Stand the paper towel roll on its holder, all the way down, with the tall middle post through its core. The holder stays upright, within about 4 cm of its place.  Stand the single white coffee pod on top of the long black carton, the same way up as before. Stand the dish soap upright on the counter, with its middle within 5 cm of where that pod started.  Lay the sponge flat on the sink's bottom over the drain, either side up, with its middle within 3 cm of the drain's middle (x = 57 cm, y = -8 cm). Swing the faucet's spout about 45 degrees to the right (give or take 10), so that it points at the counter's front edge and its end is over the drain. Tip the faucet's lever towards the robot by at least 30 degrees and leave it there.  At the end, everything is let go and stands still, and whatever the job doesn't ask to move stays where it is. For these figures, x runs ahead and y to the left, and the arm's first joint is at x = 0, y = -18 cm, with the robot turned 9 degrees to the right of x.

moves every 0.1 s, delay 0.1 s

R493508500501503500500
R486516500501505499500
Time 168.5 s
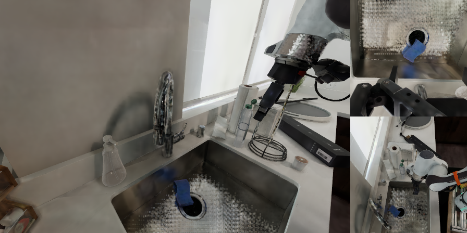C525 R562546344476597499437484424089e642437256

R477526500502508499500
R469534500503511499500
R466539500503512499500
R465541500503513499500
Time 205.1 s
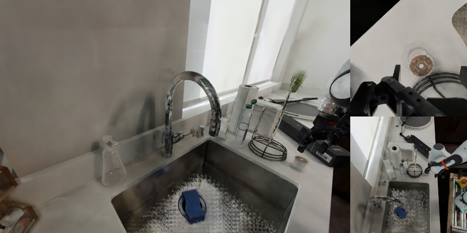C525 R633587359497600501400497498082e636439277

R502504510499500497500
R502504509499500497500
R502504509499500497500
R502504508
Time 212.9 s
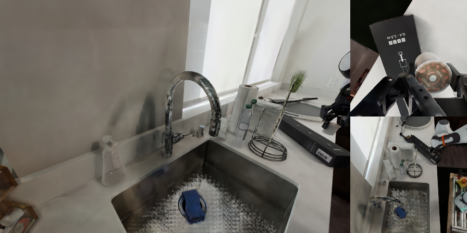C525 R674572384499600503404499529048e643443288

R534526520496505499490
R526530516496503499490
R519531513497502500490
R516529511
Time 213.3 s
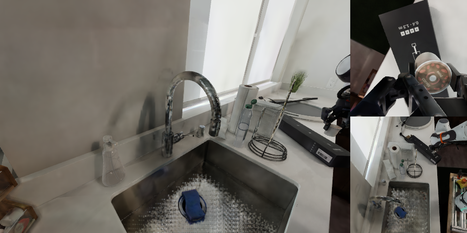C525 R681577388499600501406499534048e644446295

R515523510
R514520510
R512518509
R511518508
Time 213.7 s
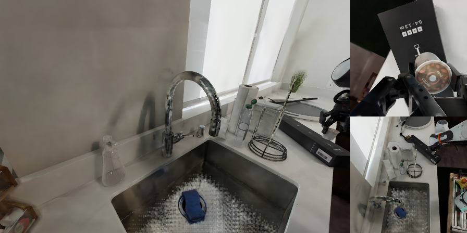C525 R682581388499600500406499535048e645448299

R510519508
R510519508
R510518507
R510516507
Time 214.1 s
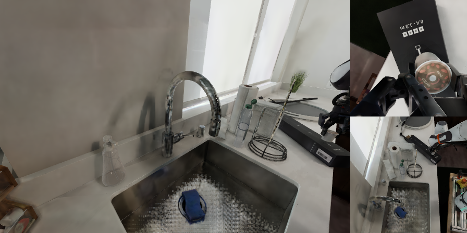C525 R682584388499600500406499535048e645449300

R509513508
R509511508
R509510508
R509509507
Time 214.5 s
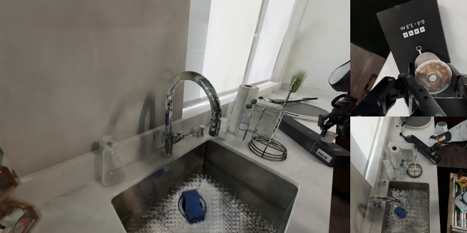C525 R682585388499600500406499535048e645450301

R509509507
R507509506
R505507505
R502504503
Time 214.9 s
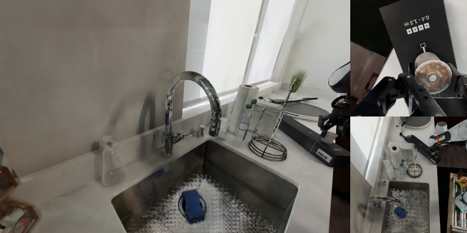C525 R684587389500600500406500535048e646451303

R500501502
hold
hold
R499499498
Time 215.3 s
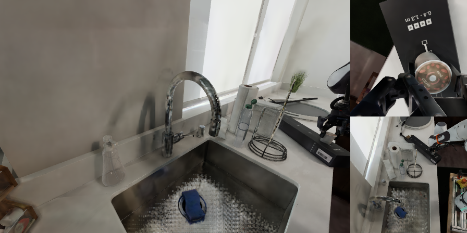C525 R685587390500600500406500534048e646451304

R499499498
R499499498
R499499498
R499499498
R499499498
R499499498
R499499498500500500533
R499499498500500500533
R499499498500500500533
R499499498500500500525
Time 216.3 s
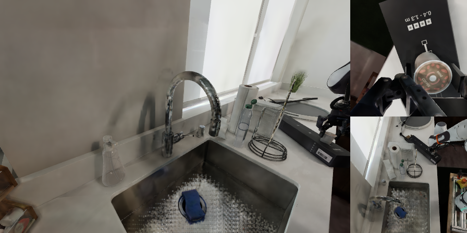C525 R685587390500600500406500534064e646451304

R499499498500500500516
R499499499500500500507
hold
hold
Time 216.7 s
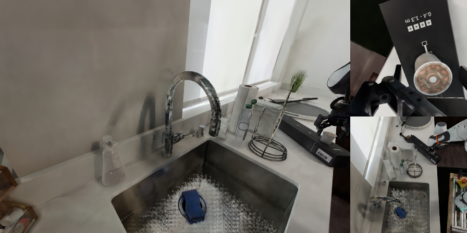C525 R684587390500600500406499534080e646451304

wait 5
R500490500
R500481500
R499460500
R497444498
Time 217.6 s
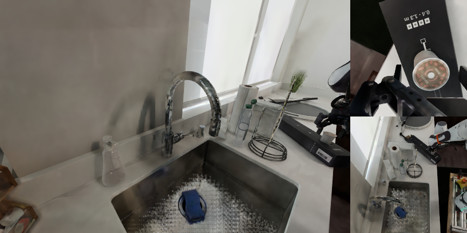C525 R684584391499600502406499534080e645449300

R493429499498498499500
R491421500498497498500
R484421504499496498500
R480424506500496498500
